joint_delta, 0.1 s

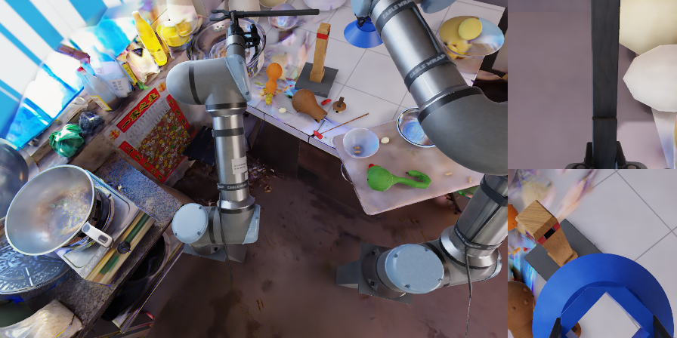R joints -68 -113 -66 -71 94 -10, 734 -134 366, 29 19 -94, 54 -84 0, 67. L joints -77 -142 -85 46 93 89, 879 385 262, 96 27 0, 0 -1 -100, 17. Camera -108 3 973, 38 19 -91, 21 -97 -11

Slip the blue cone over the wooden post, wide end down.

R503498517485500499459 L500500500500500500483
